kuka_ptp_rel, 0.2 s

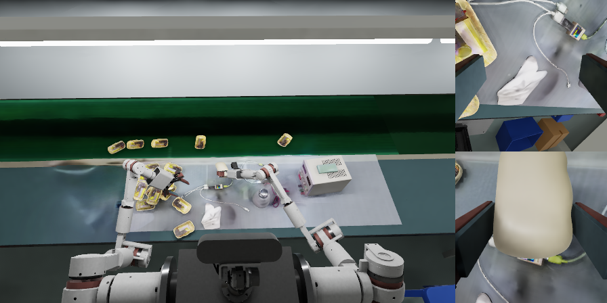R joints 132 -90 -122 -74 31 70 22, 590 15 100, 46 46 -76, 28 -88 -37, 59. L joints -105 -88 101 -108 -41 108 -62, 491 216 126, 4 -57 -82, 54 -68 50, 72. Camera -82 35 1338, 54 -3 -84, -3 -100 2

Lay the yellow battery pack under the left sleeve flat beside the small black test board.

R: PTP_REL {A1 1.92, A2 -1.79, A3 -4.47, A4 2.97, A5 -8.77, A6 -0.29, A7 -2.36}
R: GRIP(39.9)
L: PTP_REL {A1 -0.79, A2 -0.22, A3 9.11, A4 -1.60, A5 12.10, A6 5.14, A7 -9.56}
L: GRIP(72.7)
